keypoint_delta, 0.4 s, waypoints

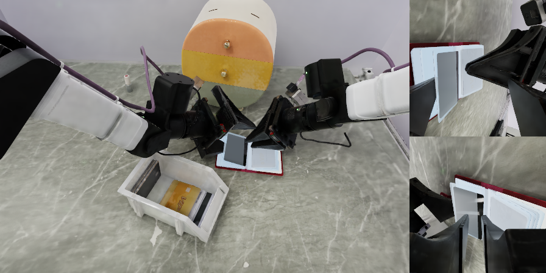R 129 464 404, -60 68 42, 71 69 -11, 20. L 86 442 397, 79 40 46, 47 -88 -5, 91. Camera 501, 2 75 66, 100 -3 0

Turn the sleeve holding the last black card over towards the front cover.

R517489495496491504501499503 L500500500503496500498504501
